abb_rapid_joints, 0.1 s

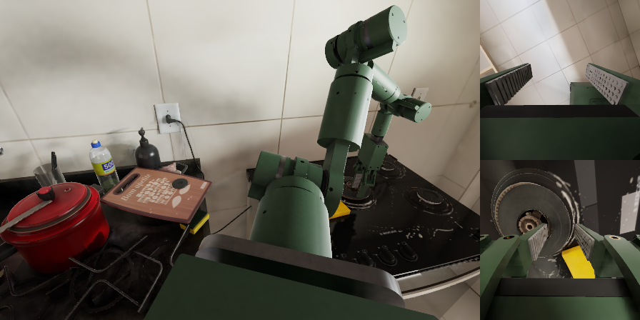R joints 98 46 -53 88 32 60 21, -200 -825 42, 0 0 -100, -19 98 0, 47. L joints -110 -92 106 -137 1 141 -15, 444 436 3, 28 0 -96, 1 -100 1, 85. Torso joints 172. Base. Head -76 31. Camera 66 -52 595, 21 -82 -53, -97 -25 1
T_ROB_R: MoveAbsJ [98.2,46.5,-53.0,88.0,32.1,60.1,21.1], vmax, fine, tool0;
T_ROB_R: g_MoveTo 46.6;
T_ROB_L: MoveAbsJ [-109.9,-91.9,105.6,-137.1,1.2,141.0,-15.5], vmax, fine, tool0;
T_ROB_L: g_MoveTo 85.2;
Set_torso [172.2];
Set_base [0.0,0.0,0.0];
Set_head [-75.7,31.4];

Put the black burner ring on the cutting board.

T_ROB_R: MoveAbsJ [98.8,45.8,-52.9,88.4,32.4,59.0,21.0], vmax, fine, tool0;
T_ROB_R: g_MoveTo 50.0;
Set_head [-75.6,31.4];
